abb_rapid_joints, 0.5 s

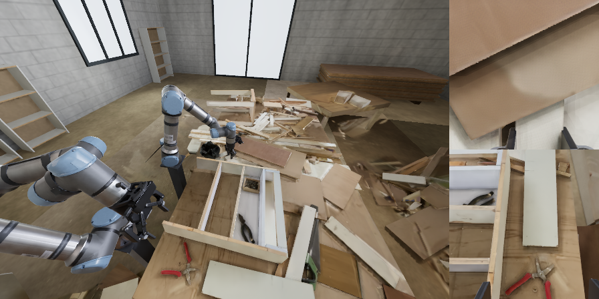R joints -72 -53 -113 -77 82 15, 371 -364 415, 48 2 -88, 2 -100 -1, 87. L joints -60 -104 -122 -44 90 -15, 479 426 28, 0 0 -100, 70 -72 0, 41. Camera 623 -551 929, -15 75 -64, 98 19 0
T_ROB_R: MoveAbsJ [-72.1,-52.7,-112.8,-76.7,82.4,14.9], vmax, fine, tool0;
T_ROB_R: g_MoveTo 87.3;
T_ROB_L: MoveAbsJ [-60.4,-104.4,-122.0,-43.6,90.2,-14.9], vmax, fine, tool0;
T_ROB_L: g_MoveTo 41.2;

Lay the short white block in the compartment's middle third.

T_ROB_L: MoveAbsJ [-61.8,-103.1,-123.1,-43.9,90.2,0.6], vmax, fine, tool0;
T_ROB_L: g_MoveTo 0.9;
